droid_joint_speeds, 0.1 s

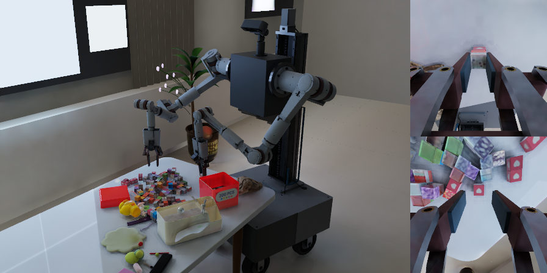R joints 146 -74 -126 -78 43 117 -20, 498 -239 72, 0 0 -100, 80 -60 0, 37. L joints -112 -110 161 -89 -21 115 -80, 317 -41 44, -9 1 -100, 0 -100 -1, 19. Camera 1330 1483 915, -52 -78 -34, -83 56 0

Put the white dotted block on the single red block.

[0.00, 0.00, 0.00, 0.00, 0.00, 0.00, 0.00, 0.52, 0.04, 0.03, 0.00, -0.06, 0.04, -0.03, 0.02, 0.57]
